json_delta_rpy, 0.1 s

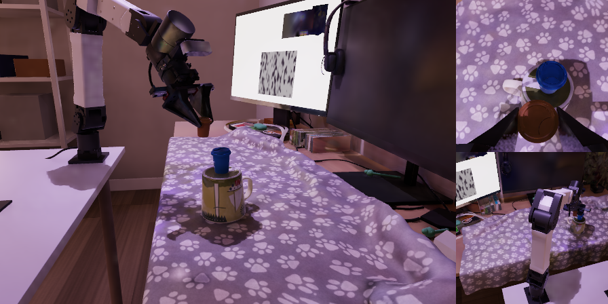R 320 -330 187, 47 -48 -74, -73 -69 -1, 33. Camera 279 -948 295, 14 95 -27, 99 -14 0

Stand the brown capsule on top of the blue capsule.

{"arm": {"position": {"x": -1.2, "y": -2.9, "z": 1.3}, "rotation": {"roll": -0.2, "pitch": 0.0, "yaw": -0.6}, "grip": 0.23}}
